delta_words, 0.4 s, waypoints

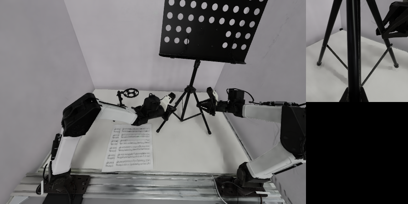R 283 477 531, -85 29 44, -47 -3 -88, 14. L 134 499 515, 83 27 50, 52 -3 -85, 13. Camera 676, 1 66 76, 100 -2 0

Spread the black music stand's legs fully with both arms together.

R right 9 down 29 away 3 tipaway 6 cw 2 tipright 7 close 14 L left 1 down 51 away 6 tipaway 5 close 13
